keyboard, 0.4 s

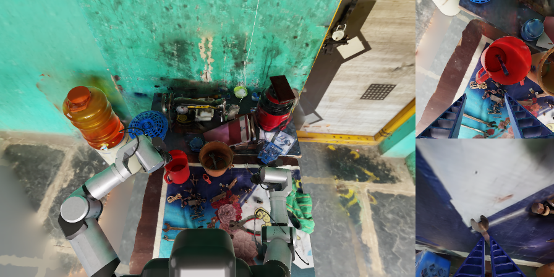R 249 1297 493, -10 96 26, -94 0 -35, 10. L -223 1016 447, -3 95 31, 91 -10 41, 59. Camera 1310, -1 87 50, 100 1 0

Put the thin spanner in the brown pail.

R> a14 r30 s8 k1 e2 j1 x10
